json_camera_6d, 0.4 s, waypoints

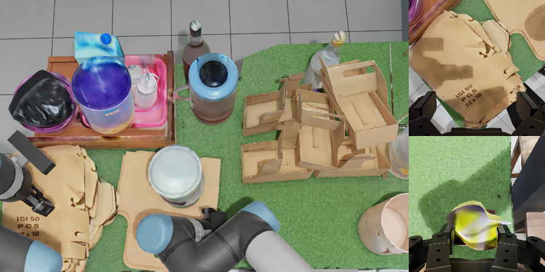R 49 245 1215, 51 21 84, 4 96 -26, 38. L -353 111 1043, 1 24 97, 74 65 -16, 85. Camera 1351, 0 -27 -96
{"right": {"position": [0.049, 0.245, 1.215], "rotation": [0.860, -0.165, -0.484, 0.038, 0.964, -0.262], "gripper": 0.038}, "left": {"position": [-0.353, 0.111, 1.043], "rotation": [0.668, -0.723, 0.174, 0.744, 0.648, -0.163], "gripper": 0.085}}

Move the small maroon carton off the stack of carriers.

{"right": {"position": [0.047, 0.251, 1.219], "rotation": [0.857, -0.158, -0.490, 0.026, 0.964, -0.265], "gripper": 0.000}, "left": {"position": [-0.353, 0.111, 1.043], "rotation": [0.668, -0.723, 0.174, 0.744, 0.648, -0.163], "gripper": 0.085}}
